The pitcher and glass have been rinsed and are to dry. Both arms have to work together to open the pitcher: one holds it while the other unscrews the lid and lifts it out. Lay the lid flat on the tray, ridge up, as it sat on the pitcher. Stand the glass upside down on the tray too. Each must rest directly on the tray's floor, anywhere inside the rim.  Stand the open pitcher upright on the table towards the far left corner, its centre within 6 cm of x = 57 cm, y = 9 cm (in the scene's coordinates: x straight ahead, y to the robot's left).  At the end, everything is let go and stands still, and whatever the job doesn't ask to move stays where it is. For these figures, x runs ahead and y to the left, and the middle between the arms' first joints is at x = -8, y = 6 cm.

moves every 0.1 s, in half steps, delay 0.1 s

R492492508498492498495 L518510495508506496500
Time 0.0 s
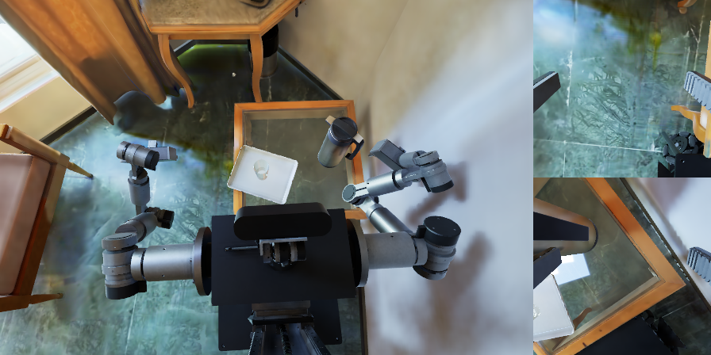C572 R600749344500595530578519440092e569734313 L397759356498595531600500505092e393746293

R483488515498482496495 L535524488514512493500
R468474533496466494485e471466525 L565544475527522487500
R456464546494454492487e460450534 L592558466539532482500
R450458552494452490482 L602568459541534480500
R452458552495450488486 L602568457541534480500
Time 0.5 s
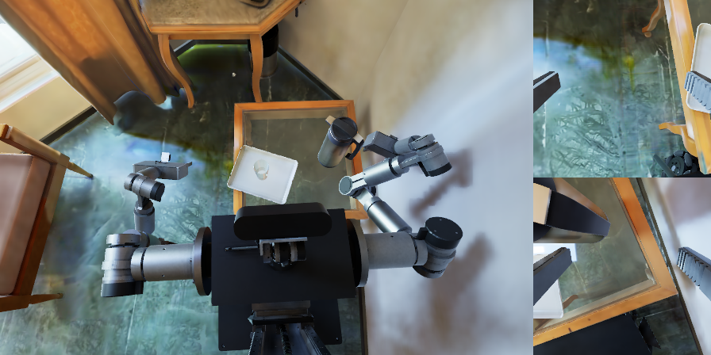C572 R592742353498596526594511467071e565727318 L415768352520580556597490480092e399753263

R452462550494448490481e469450525 L602568457541530476500e638474286
R454468548494448490486e463448518 L602568455541530476500e535450303
R458480542494448490493 L602568455541532476500
R464490536492448490500 L604566455541534476500
R466498535492450490500 L600564461539532478500
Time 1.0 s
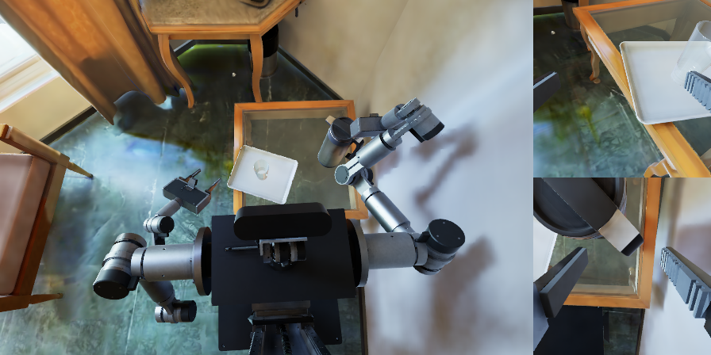C572 R581734365497598519599500515053e560717324 L443784343554544572583488445092e412749221

R468502533494450490500e482480501 L590552468531528479500
R479504517496470494500e478486495 L551536480519516487500
R477504517496472494500 L554536496519514489500e506522538
R473506527494456490500 L580542504525520485500
R469504531494448490500 L587534518523518483500
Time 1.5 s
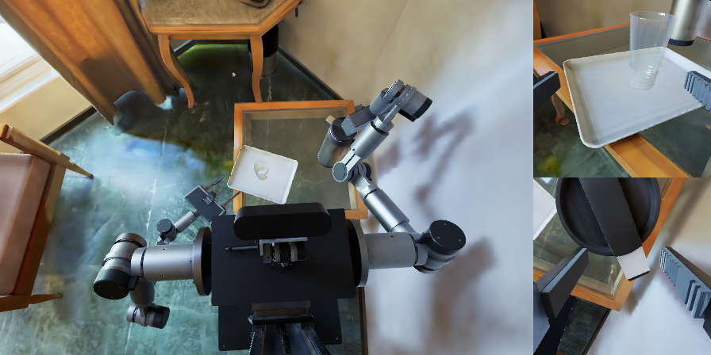C572 R575735372500599513586494551053e558713325 L463797339572518567568496427092e398749225

R469504531494450490500 L583530528521516487500
R477504523496464494500 L563522523514512491500
R483504515496476496500 L541514516508508492500e538514554
R492504508498488498500 L520508507504504496500
R496504500 L506500500
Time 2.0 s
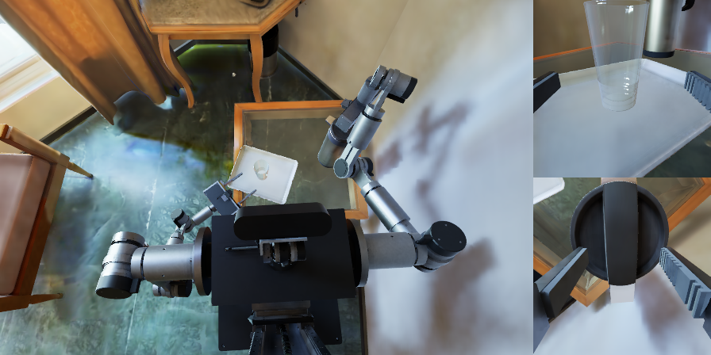C572 R570735377502600510566491574053e559710327 L477802344579505561561500421092e410756240

R496504498 L500500496
R496504500 L500502496
R496504500 L500502496
R496504498 L500502496
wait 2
R500508502496500500500 L512508511
R500516502492500502500 L523516523
R498528502488500503500 L536520540
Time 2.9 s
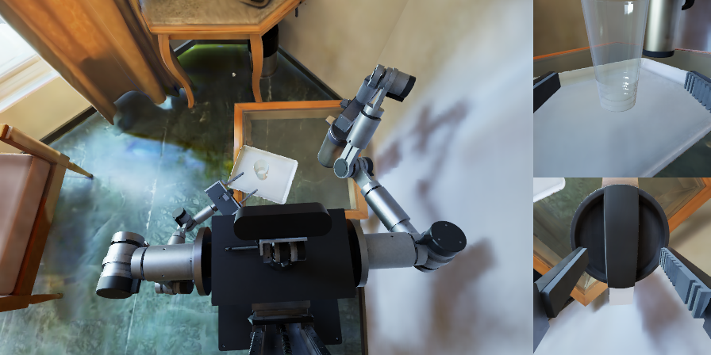C572 R570737378502600508566493575053e559710327 L479804346579505561561500421092e412756245

R498538502484500503500 L548526550
R500536502490500502500 L552518550
R500528502 L550506546
R500522500 L538500534
R500518498 L527498525
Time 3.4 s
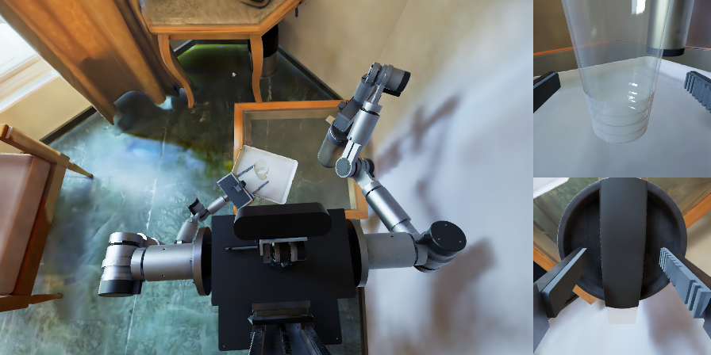C572 R570744378500600500566499575053e560711327 L491808357579505561561500421092e419757258

R500508500498500500460 L513500513500500500460
R500502500498500500460 L504498504500500500460
R500500500500500500460 L500500500500500500460
R500500500500500500469 L500502498500500500460
R500502500500500500469 L500500500500500500460
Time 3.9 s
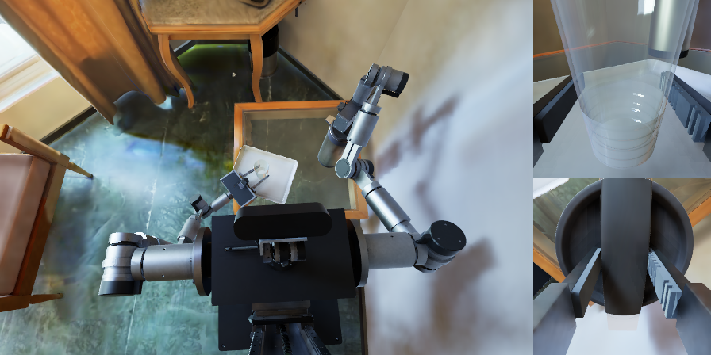C572 R570745378500600500566500575032e560712327 L493808359579505561561500421056e420757260

R500500500500500500469 L500500500500500500460
L500500500500500500460
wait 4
R500498500 L500480500
R500496500 L500460500
R500490500 L500442498485498487490
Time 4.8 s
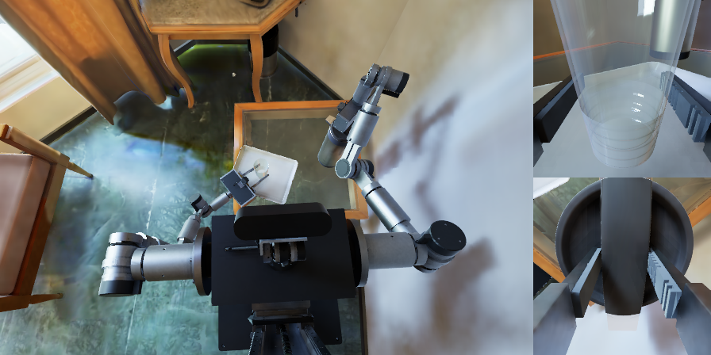C572 R570745378500600500566500575032e560712327 L493804360579505561561500421056e419757258

R500486500 L498430498467496472490
R494488500500506500490 L496438498442496451490
R488490501502514500490 L494452500421494434490
R480494503502520500490 L490462504417494430490e479500485
R476498503500524500490 L486470503417494430490e480500489
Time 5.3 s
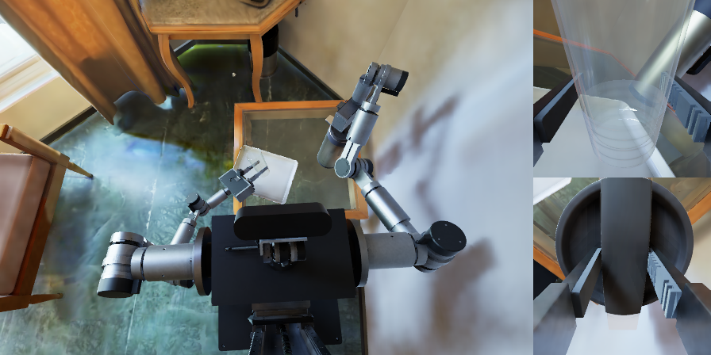C572 R568744378500600499573500568032e559710327 L491789360578503563546430446056e411757250

R476498501500526500490 L482480505415494430490
R476498503500526502490 L482488507415496428490
R474498503500526502490e496498498 L480494507417496428490
R474498503500526500490e496500498 L478494509417494428490e474498507
R476498503500524500490 L475502511415494426490e480498507
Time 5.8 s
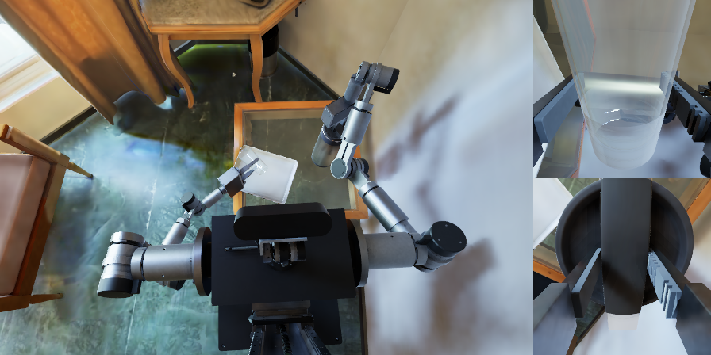C572 R561744378500600499588501548032e555708326 L486786361576502565483404522056e402757252

R476498503500524500490 L475508511417496426490
R482502501502520500490 L473514511417498426490
R488506501502514500490 L473518511417498426490
R494510502e508510500 L473524513427498433490
R498512500e514514503 L475528511435498439490e495498522
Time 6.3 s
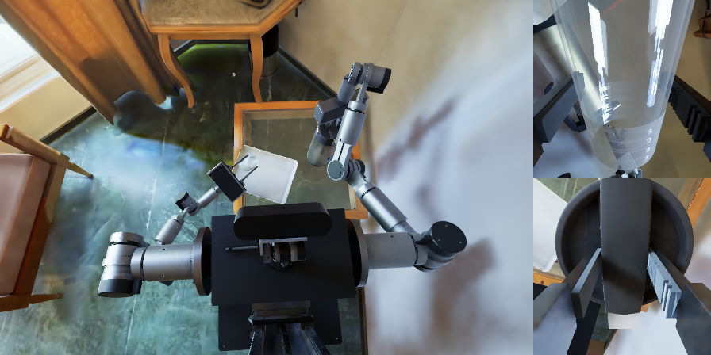C572 R557745379500600500594500534032e553708325 L479791364574500567435476572056e397756256

R500508500 L486536507462498464490e515502517
R500506500 L494546504488498489490
L502530502
L502518502
L502508502
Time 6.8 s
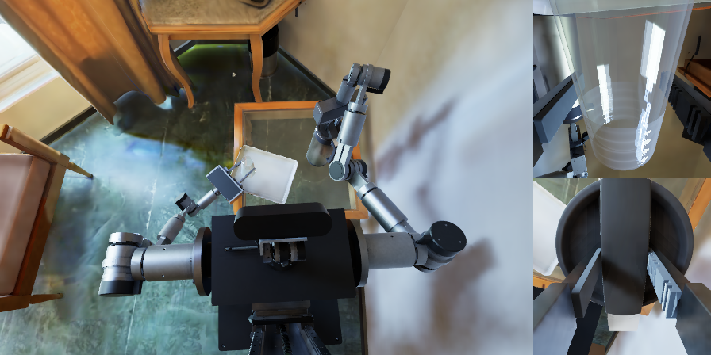C572 R557745379499600501594500533032e555709325 L477800365574500567433500574056e399757261

hold
hold
hold
L498500500500500500515
L500500500500500500515
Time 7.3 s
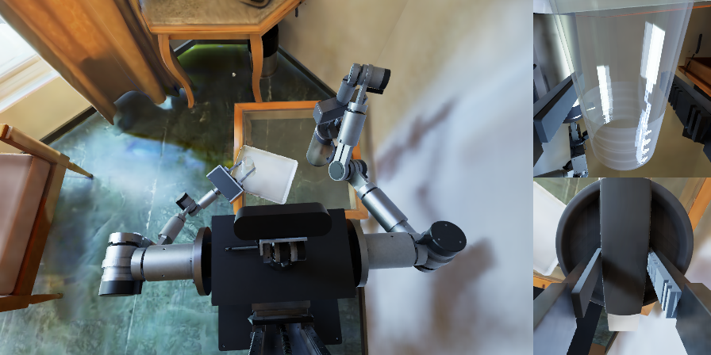C572 R557745379499600501594500533032e555709325 L478800365574500567433500574058e400757261

L500500500500500500512
hold
hold
hold
L498482498
L496464496
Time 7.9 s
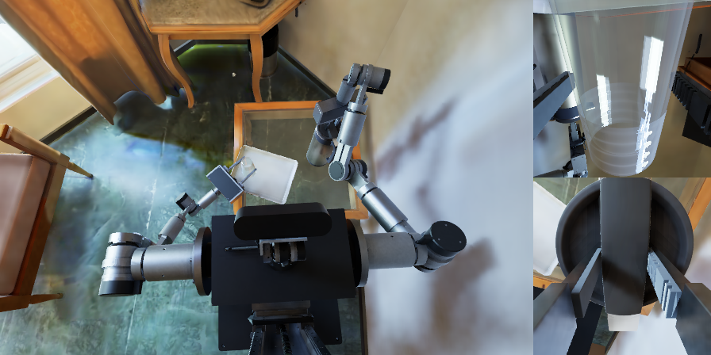C572 R557745379499600501594500533032e555709325 L478798366574499567433500574070e398756260

L494434492504502504507
L495412486506502508507
L519414485531508531496
L545422486554514553495
L565426489567516567492
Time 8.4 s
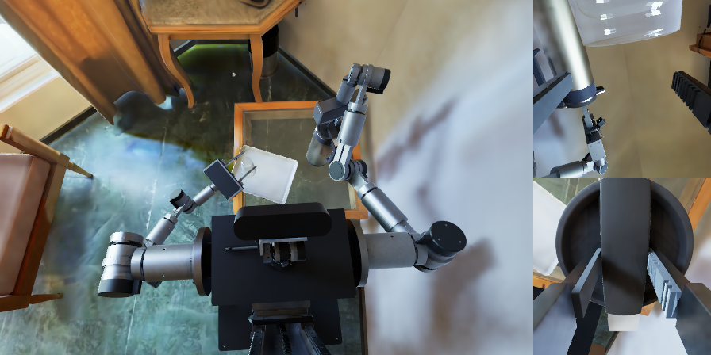C572 R557745379499600501594500533032e555709325 L482777362577502563440470574072e384752262

L570430491577518576494
L574438491583520574489e423434659
L574446495585522572492
L576456495589526570488
L578472498583528566490
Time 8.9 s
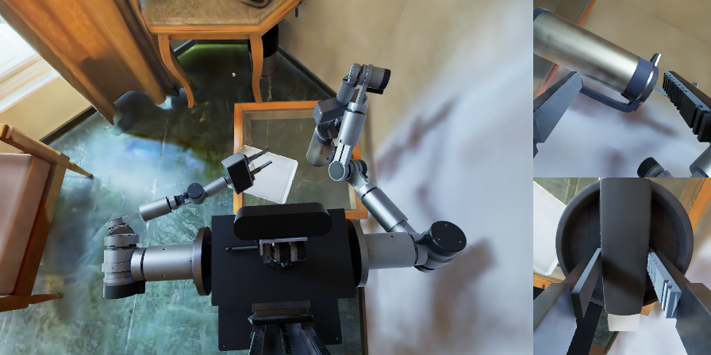C572 R557745379499600501594500533032e555709325 L501762360583512554496404528056e373740290

L597482490593536570487e559490567
L615482485609544579490e577498564
L631484482626542584487e600514549
L607484485603534565490e584514536
L581486486576526548495e563510525
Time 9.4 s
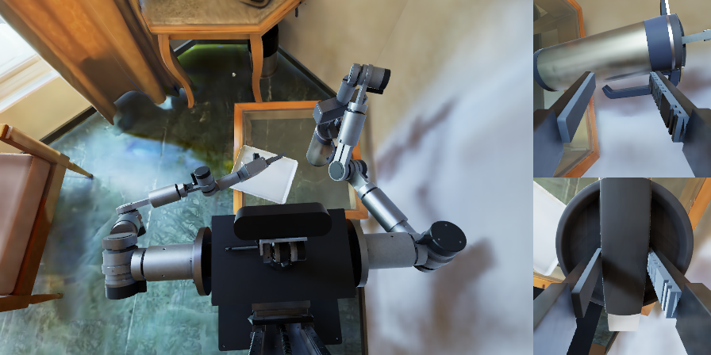C572 R557745379499600501594500533032e555709325 L516762358586519548535410473037e381739300

L551490488545518528500e539504516
L520494495514506509500
L504498500
hold
hold
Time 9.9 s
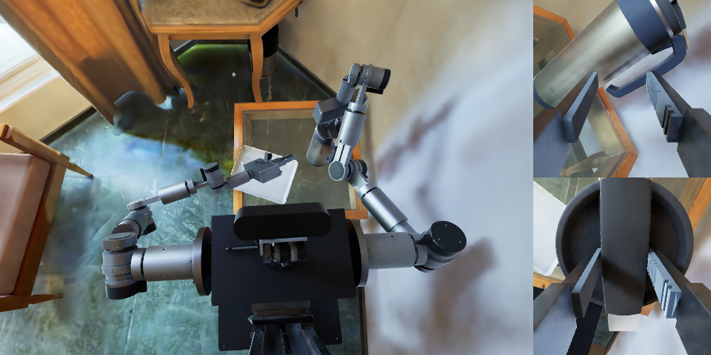C572 R557745379499600501594500533032e555709325 L523760357587520546542422454036e388740303

hold
L518500497520506511500
L518502497520506511500
L508500498
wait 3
L510500498508502504500
L510500498508502504500
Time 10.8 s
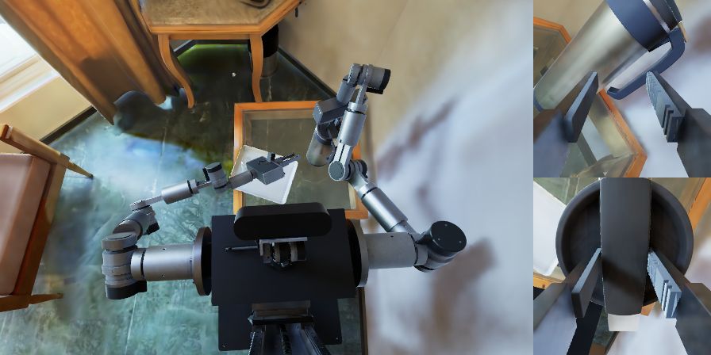C572 R557745379499600501594500533032e555709325 L525760357587520546546431444036e390740303

L504498500
hold
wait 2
L500500500508504494500
L500498498517508489500
L502500498529516483500
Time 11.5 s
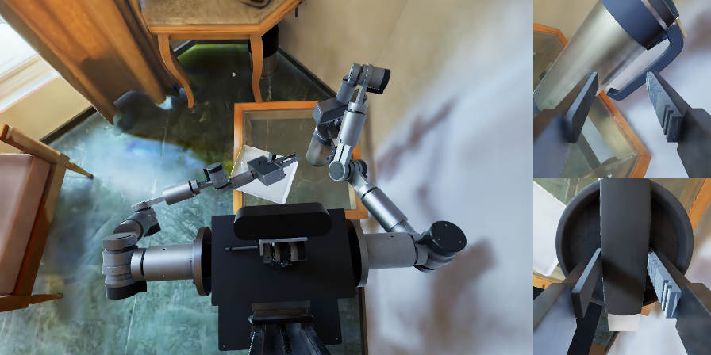C572 R557745380499600501594500533032e555709325 L526760357589514544541433438036e391741302

L502500498537522478500
L506502492534532492500
L513504489530536507500e512470551
L514502495527536521500e507446574
L520506491527536531500
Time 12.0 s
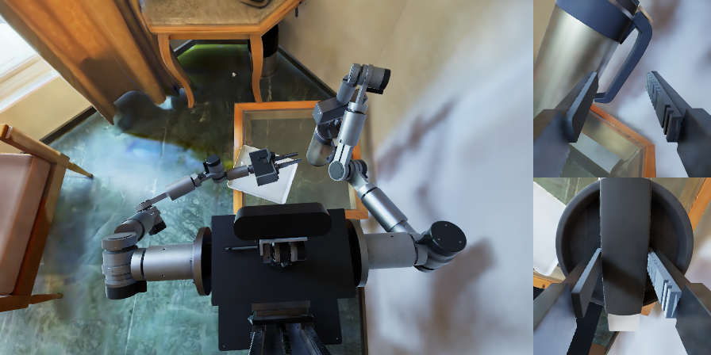C572 R557745380499600501594500533032e555709325 L529762355598504518518453414036e394739305

L520504499529528531500
L522506501527520531500
L526508495527512529500
L528508497531508529500
L538506500529498525500
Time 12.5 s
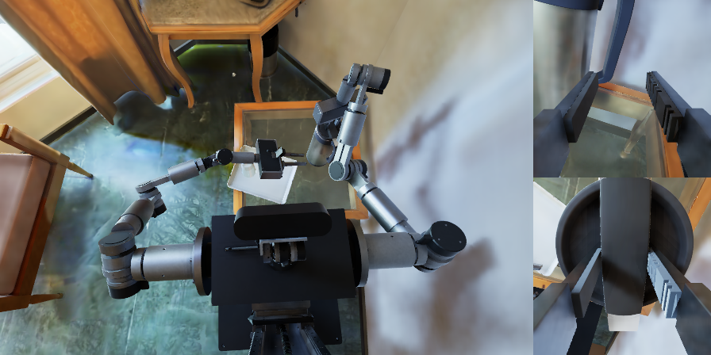C572 R557745380499600501594500533032e555709325 L534764354596529506513477403036e400733313

L548504500527490519500e556552455
L558500501525478513500e586582412
L564496503524470509500
L550498502518474507500e605568385
L534496500512484503500e586540406
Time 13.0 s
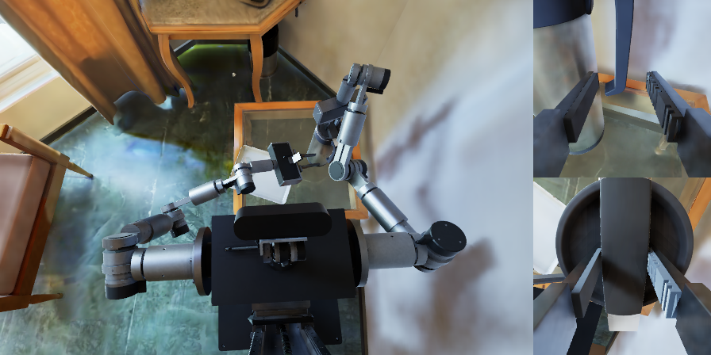C572 R557745380499600501594500533032e555709325 L548764354589537528531499405036e416746299

L516500499504492500500
L506500498
hold
hold
hold
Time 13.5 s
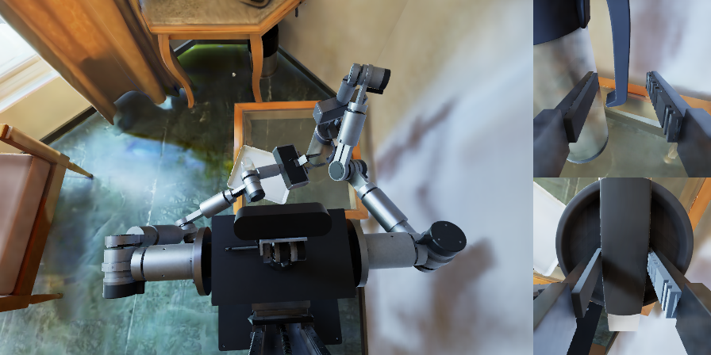C572 R557745380499600501594500533032e555709325 L550763354588536532534501406036e426750289

L508506504
L518512509500502500500
L533520514500504500500
L545524516e554486502
L549520518e566484491
L553518514
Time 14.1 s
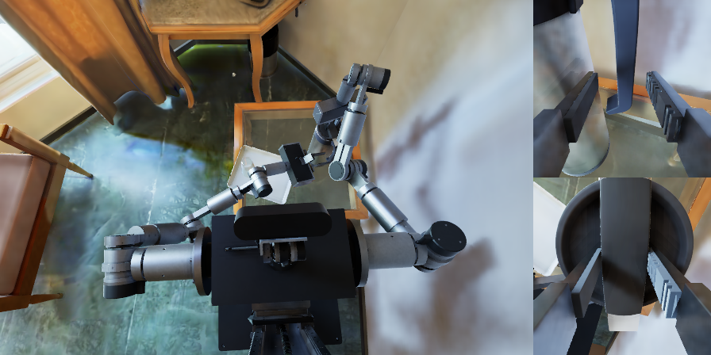C572 R557745380499600501594500533032e555709325 L558770358588537530532501405036e433747291

L547514514
L539510514
L526508509
L516502505e526490495
L508500502500502500464e518496491
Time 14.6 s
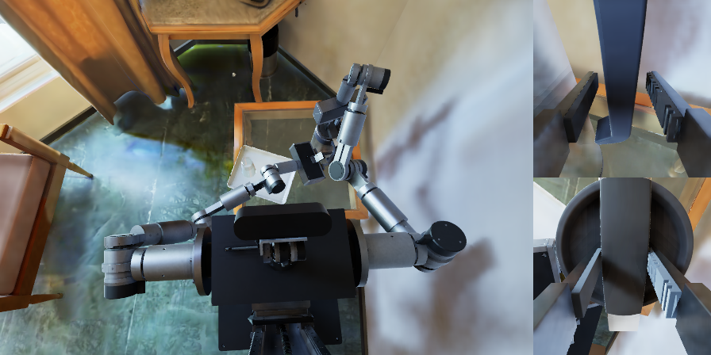C572 R557745380499600501594500533032e555709325 L567772361588536531533502405036e442743293

L504498498498502500464
L500500500498500500475
L500500500500500500484
L500500500500500500484
L500500500500500500484
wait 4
R500500500500476500490
R500500500500452500490
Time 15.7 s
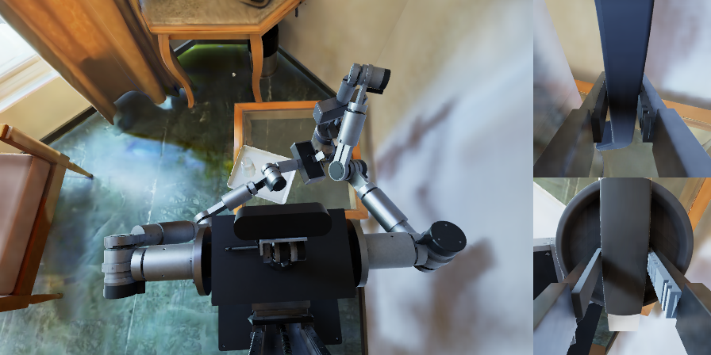C572 R557745380499600501592500539032e556710325 L567773361588537530532500405016e444742292

R500500500500422500490
R502500502500404500490
R502500502500400500490
R502500500500398500490
R502500500500398500490
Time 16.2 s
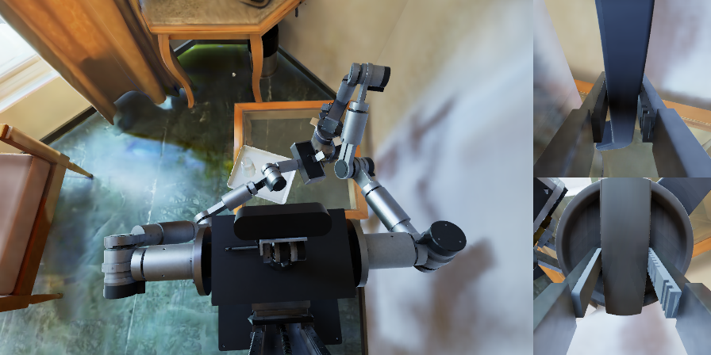C572 R557745380499600501528500596032e561712327 L567773361588537530532500405016e444742292

R500500500500400500490
R502498500500424498490
R502496500500446500490
R500488500502468500490
R500480500504486500490
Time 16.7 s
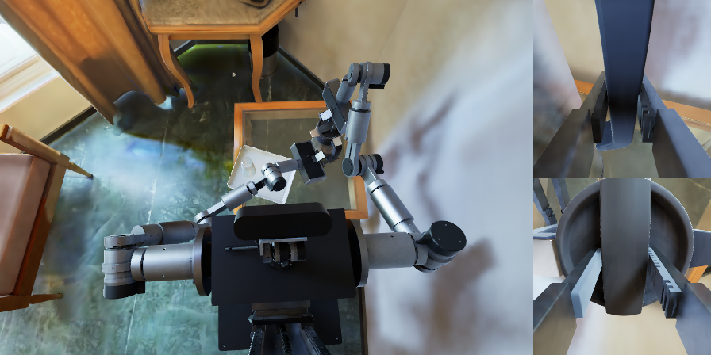C572 R557745379500600500465500594032e565714329 L568773361588537529531501405016e444742292

R500478496512536501490
R500478494518580501490
R496474492520584505490
R496468490522578509490
R496458490524556509490
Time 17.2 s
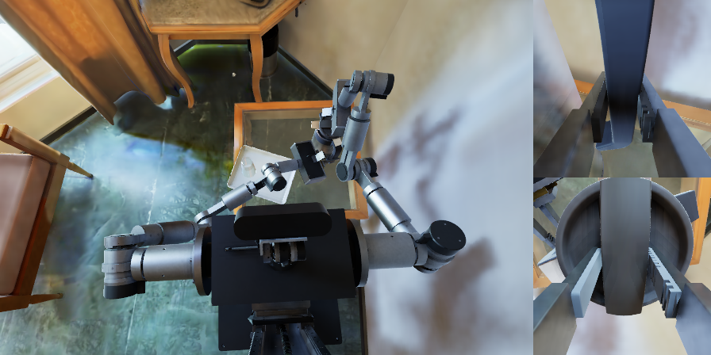C572 R557737378502599516523484596032e560715325 L568773361588537529532500405016e444742292

R496452490526536505490e461500474
R496464494518522503490e467498478
R496480496510514502490
R500490498506506502490
hold
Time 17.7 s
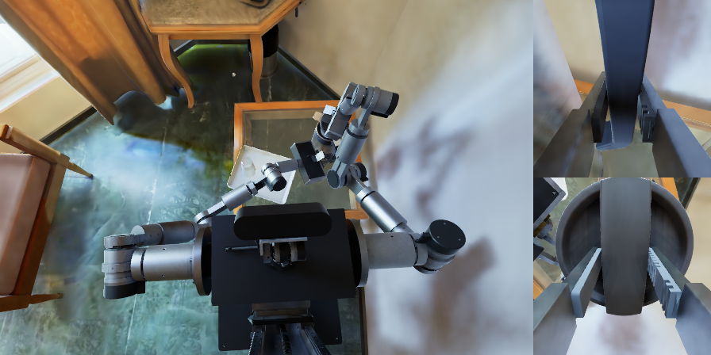C572 R557730376503596529542472586032e554715321 L568773361588537529532500405016e444742292

hold
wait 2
L496498504504500500490
L490494508506502502490
L477488517512504505490
L467484523520508507490
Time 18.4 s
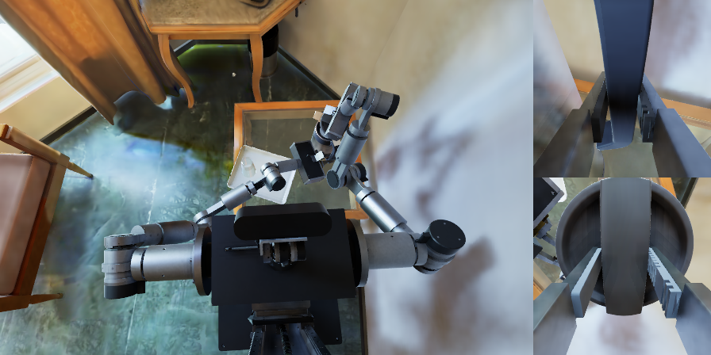C572 R557730376503596529542472586032e553715321 L565773361588538529531502405016e441743293

L448484538520506507490
L434488549516504505490e457506518
L425486555512502503490e455504518
Re490496496 L426484553508500502490
R486504493498500500490e483496487 L421478556508500502490
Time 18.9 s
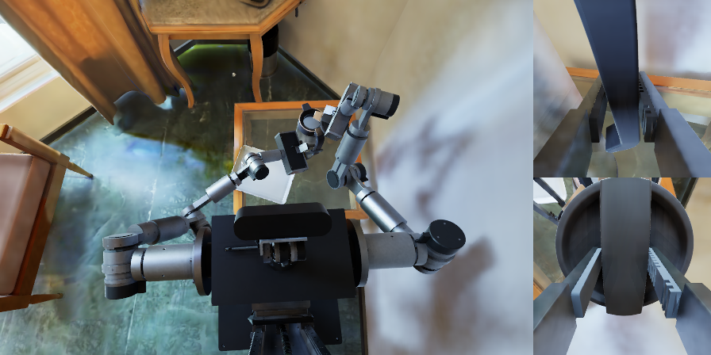C572 R557730376503596529542472586032e552715319 L548771373587539530528511405018e429743299

R471508485496502500490 L419472558506498502490
R441516467494500500490 L419476560
R418524454492498502490 L419484560
R410536450488498501490 L417492562506498500490
R412544450488500501490 L415496562
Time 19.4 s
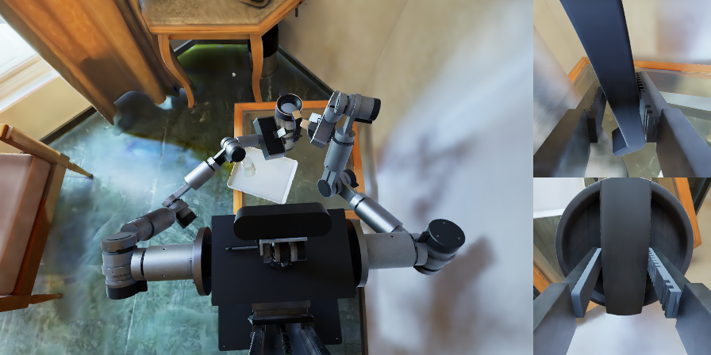C572 R541735367502597523542478588032e545717312 L526767388586539533530513405019e414740308

R418562452488498501490e480522455 L415498560
R426578457486498501490e494532460 L415498560504498500490
R436594461484498499490 L421498558e475482517
R438600463484498501490 L423498557
R436602463486498501490 L452510536
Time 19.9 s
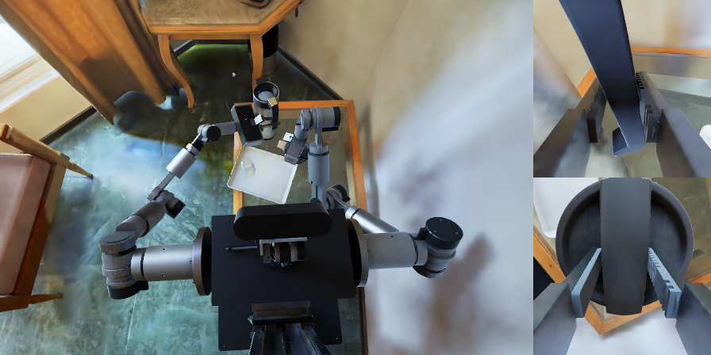C572 R522756357501599510542490590032e540722300 L505768402586539534531513406019e405735313

R438602463486500501490e509528478 L479522519
R445602467488500501490e521530489 L496524506494496498490
R457606476490498500490 L500520502486492493490
R465610480494498500490 L500520500482490491490
R475610485 L500518502478490491490
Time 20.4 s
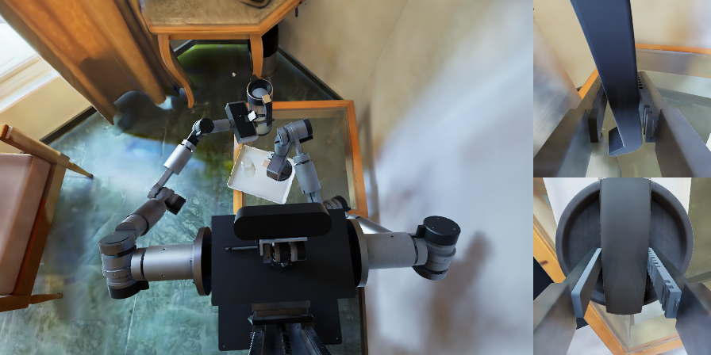C572 R508784349500600501541499591032e542729294 L503771405586537536536506407017e406734314

R484598489e524528491 L500510502488496495483
R490588494e526526501 L500502500498500500484
R498570500 L500500500500500500484
R500552500
R500534502
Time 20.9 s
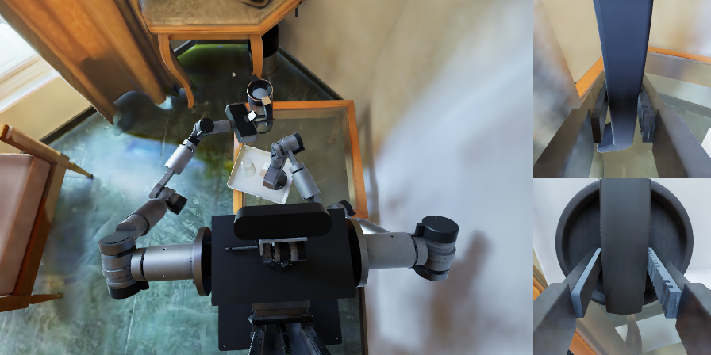C572 R506806348501600500541500591032e546734292 L503772406586537536538501408016e407734314

R500520502
R500510502
Re508504504
hold
hold
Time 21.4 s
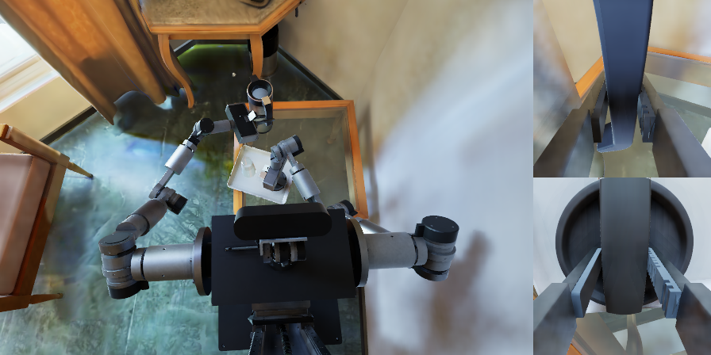C572 R506809348500600500541499591032e547735292 L503772406586537536538501408016e407734314

hold
hold
R500498502500500500516 L500500500500500500515
R498498500500500500516 L502500500500500500515
R498500500500500500513 L500500500500500500511
hold
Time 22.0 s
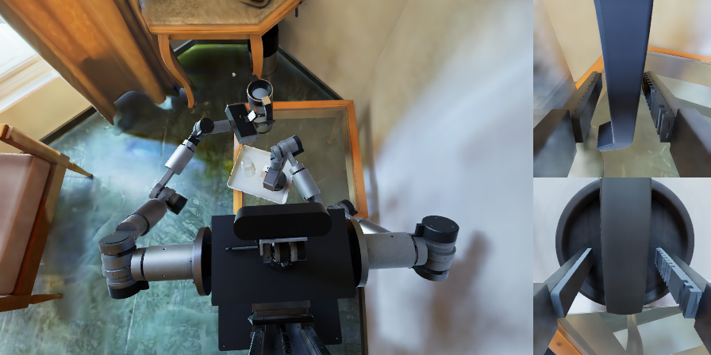C572 R506809348500600500541500591046e547735292 L503773406586537536538500408030e406734314

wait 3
R500488500 L492496496
R500476500 L482492491
R506448494500500500511 L463486484
R513426489500500500511 L449482480
R523414477500500502520 L435478475500500500524
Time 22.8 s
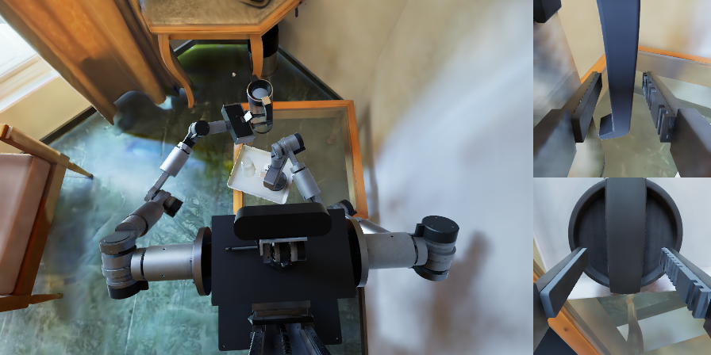C572 R507798347500600500542500591057e547735292 L496769403586536536538501408030e400736311

R534408467500500502516e510514492 L427472469498500500524
R529430471500500500514e514512503 L441480475498500502524
R521454483500500498507 L461488484500500502511
R510478492 L480494493e491508486
R502494498 L494500498e504508492
